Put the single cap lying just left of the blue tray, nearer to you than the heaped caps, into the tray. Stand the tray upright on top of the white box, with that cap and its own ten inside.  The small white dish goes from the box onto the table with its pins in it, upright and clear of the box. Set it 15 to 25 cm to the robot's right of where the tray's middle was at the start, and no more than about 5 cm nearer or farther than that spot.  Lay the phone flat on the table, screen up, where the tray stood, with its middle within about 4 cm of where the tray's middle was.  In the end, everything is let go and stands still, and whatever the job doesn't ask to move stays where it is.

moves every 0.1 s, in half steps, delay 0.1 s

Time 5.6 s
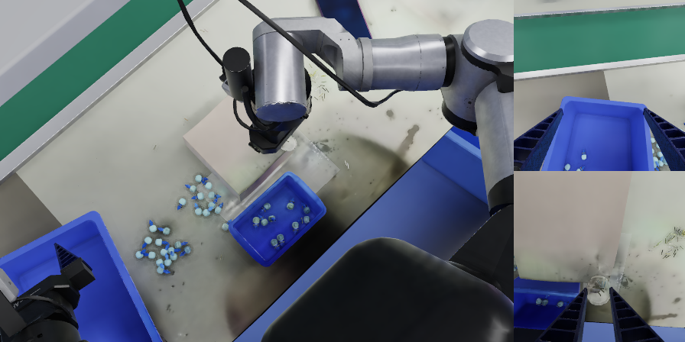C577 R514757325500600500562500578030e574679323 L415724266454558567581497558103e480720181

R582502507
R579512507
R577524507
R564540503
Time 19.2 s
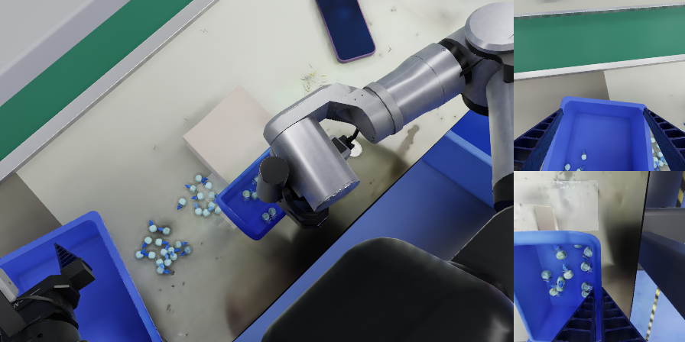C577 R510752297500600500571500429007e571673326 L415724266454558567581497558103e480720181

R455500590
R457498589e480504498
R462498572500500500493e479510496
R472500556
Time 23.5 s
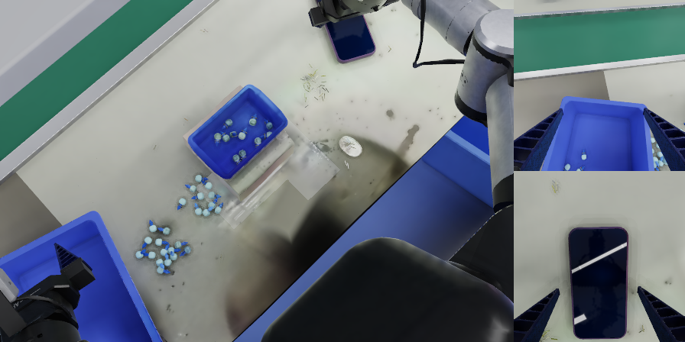C577 R540774392491596525595500532102e571677325 L415724266454558567581497558103e480720181

R501520501
R501510501499500499460e479506496
R500504500499500499460
R499500501500500500460
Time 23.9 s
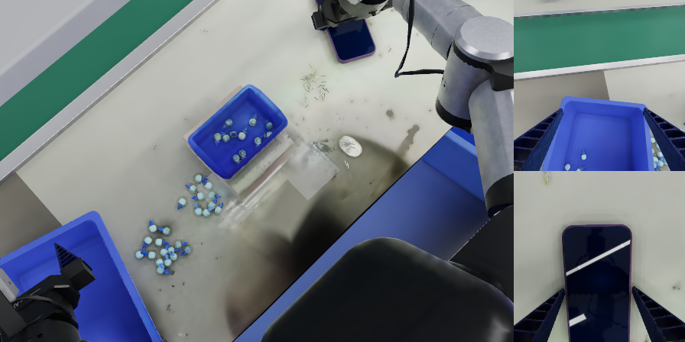C577 R540777392492597524595500532084e567679324 L415724266454558567581497558103e480720181

R500500500500500500460
R500500500500500500460
R500500500500500500460
R500482500
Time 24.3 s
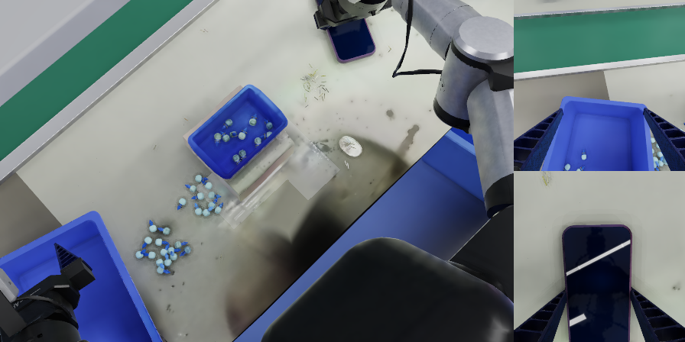C577 R540777392492597524595500532079e568679324 L415724266454558567581497558103e480720181

R500464500
R500454503
R500458500
R500476500
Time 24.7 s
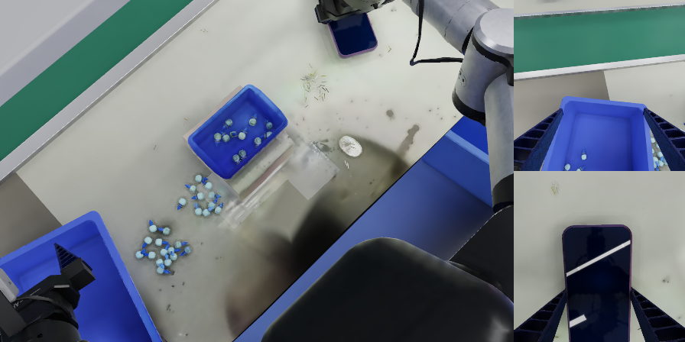C577 R540770392492597524595500531079e572676325 L415724266454558567581497558103e480720181

R500492500
R500500500
hold
hold
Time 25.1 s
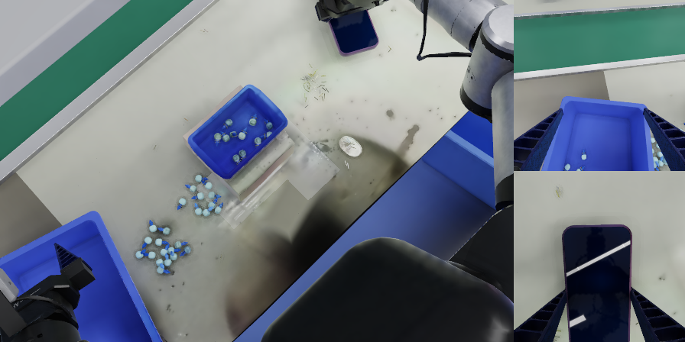C577 R540768392492597524595500531079e574675326 L415724266454558567581497558103e480720181

hold
hold
R500498483500506500490
R499500463500514500490
R500502434500522500490
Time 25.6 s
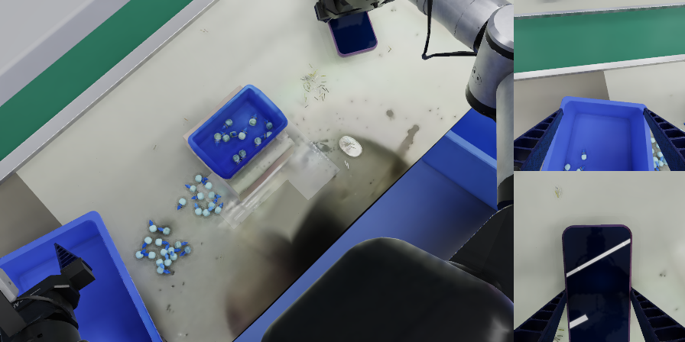C577 R540768390493597525596500527079e577674326 L415724266454558567581497558103e480720181

R498504412500530500490
R496504388499536499490
R494504376497540500490
R494502373497540500490
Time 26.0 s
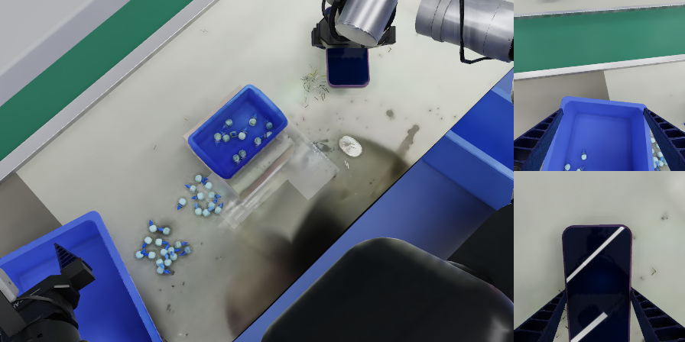C577 R540768372500596526600501499079e588672324 L415724266454558567581497558103e480720181

R496502374499540499490
R496502374500540500490e517526485
R494502373497542500490e509538481
R490502372497544500490
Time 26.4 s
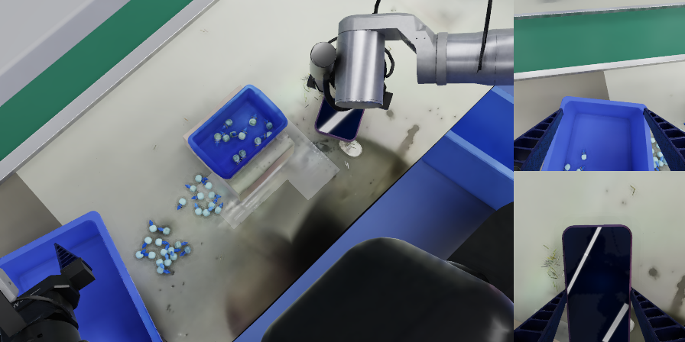C577 R539769343510597524593500462079e592676321 L415724266454558567581497558103e480720181

R486500379499544501490
R473502380499536501490
R461502385500530500490
R440500392499514501490
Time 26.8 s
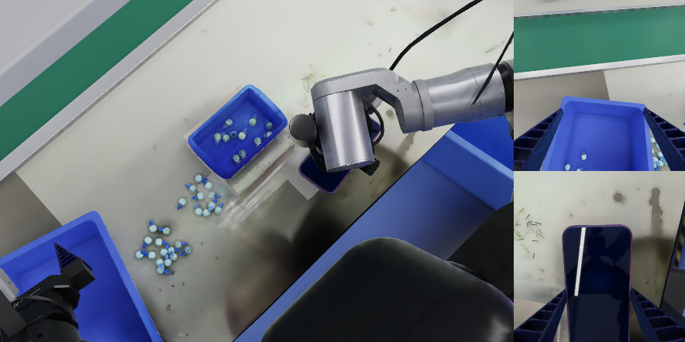C577 R534769319516596521577501436079e586686317 L415724266454558567581497558103e480720181

R426500401
R416500411
R412500416e391526481
R421506430e398512483
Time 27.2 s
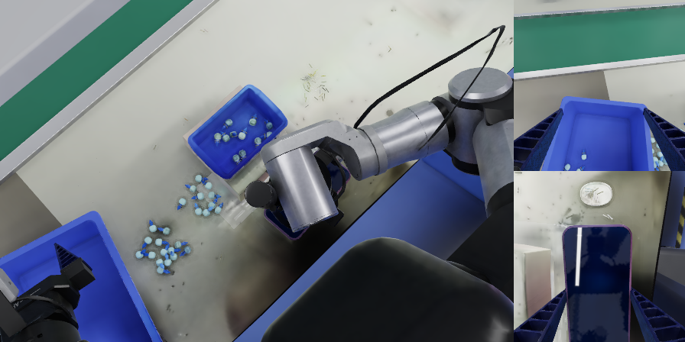C577 R517769299516597520576501435079e569696313 L415724266454558567581497558103e480720181

R434512439
R467528465
R490540490
R504536501e490486510
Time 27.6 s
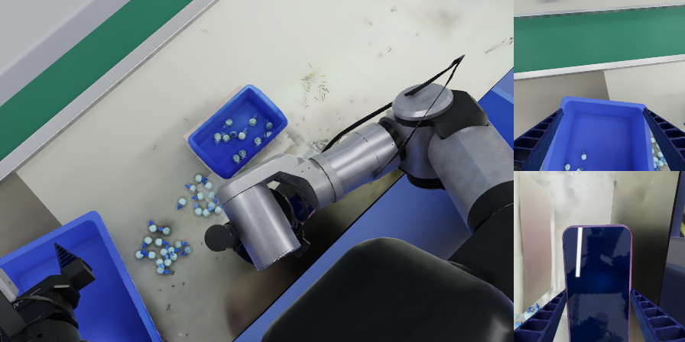C577 R508774292515597520577501436079e556698310 L415724266454558567581497558103e480720181

R503524497e486478517
R503510506501500499514
R504506501500500497510
R503502500500500500508
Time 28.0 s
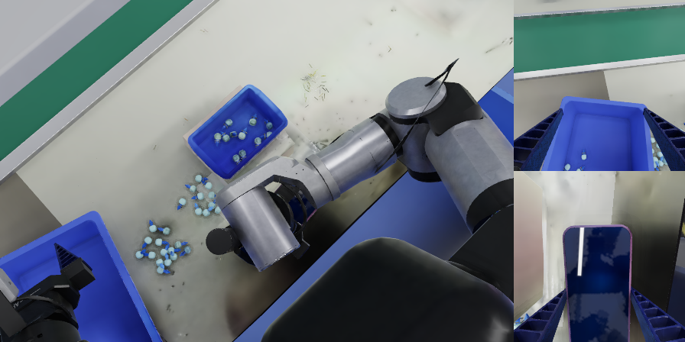C577 R508777292516597520577501436088e555696311 L415724266454558567581497558103e480720181

Re496490507
Re494490506
hold
hold
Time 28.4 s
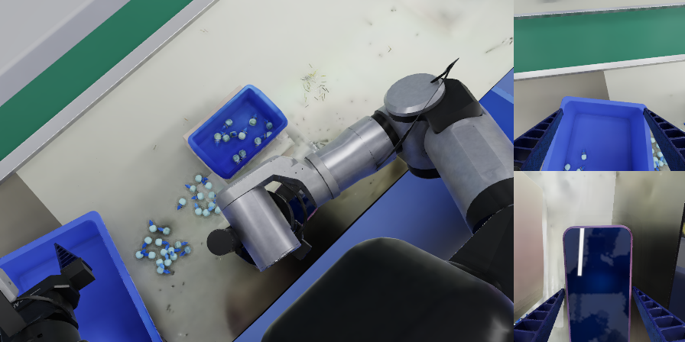C577 R508777292515597520577501436089e555695312 L415724266454558567581497558103e480720181

hold
hold
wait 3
R500478500
R501458501
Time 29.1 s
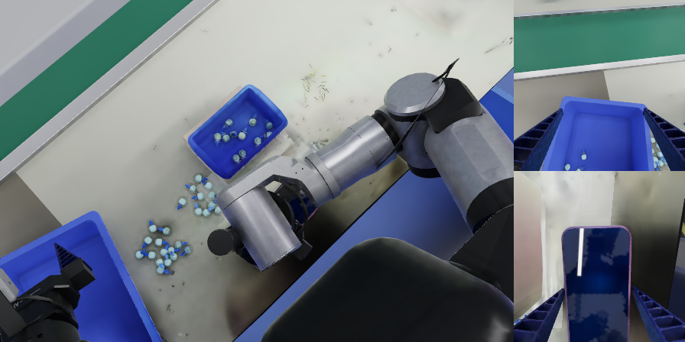C577 R508776291516597520577500436089e556694313 L415724266454558567581497558103e480720181

R519434521494500506500
R540418536486500512500e572428563
R561420555481500517500e623406565
R569428563478500520500
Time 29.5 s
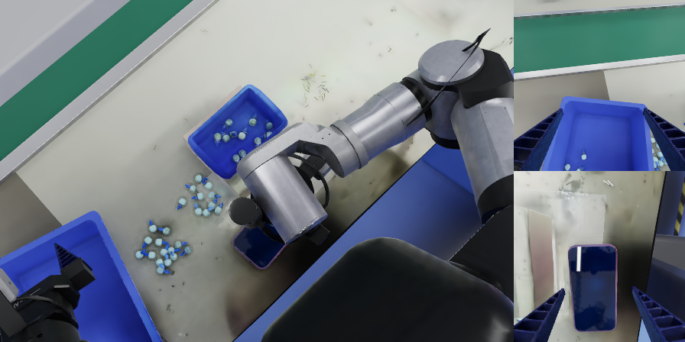C577 R515762297511599512577500436089e567684320 L415724266454558567581497558103e480720181

R575438563478502520500
R569440561481502520500
R552456547485502513500
R536472535492502509500
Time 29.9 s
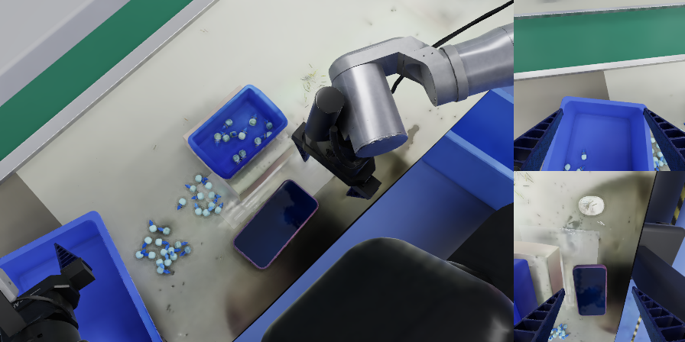C577 R530748309496600495577500436089e596662324 L415724266454558567581497558103e480720181

R517488517
R507498507
hold
hold
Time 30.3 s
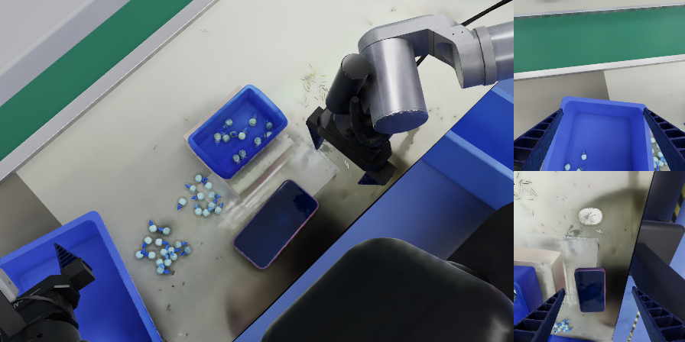C577 R533747312494600494577501436089e601656322 L415724266454558567581497558103e480720181

hold
hold
hold
hold
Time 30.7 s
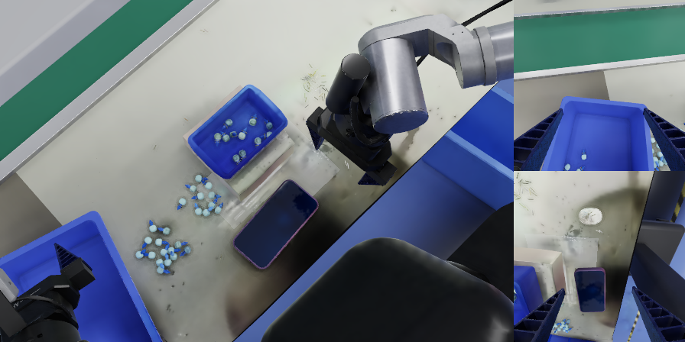C577 R533747312494600494577501436089e601656322 L415724266454558567581497558103e480720181

hold
hold
hold
hold
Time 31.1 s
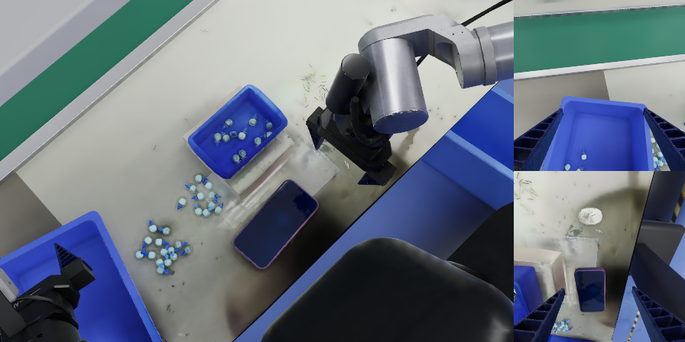C577 R533747312494600494577501436089e601656322 L415724266454558567581497558103e480720181

hold
hold
hold
hold
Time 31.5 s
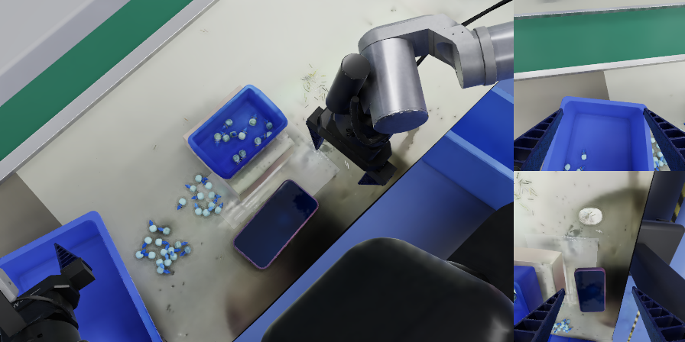C577 R533747312494600494577501436089e601656322 L415724266454558567581497558103e480720181

done
